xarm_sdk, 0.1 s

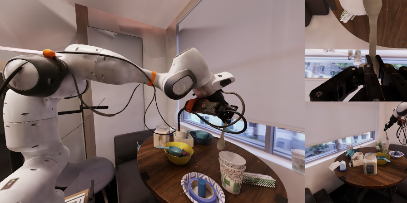R 684 -223 284, 65 -8 -76, 9 100 -3, 10. Camera 216 -455 401, 43 90 -7, 90 -44 -2
arm.set_servo_cartesian([683.6, -222.8, 284.5, -177.4, 40.5, 176.6])
arm.set_gripper_position(98)

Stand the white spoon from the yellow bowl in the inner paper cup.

arm.set_servo_cartesian([691.8, -237.1, 281.3, -179.4, 42.1, 173.4])
arm.set_gripper_position(2)
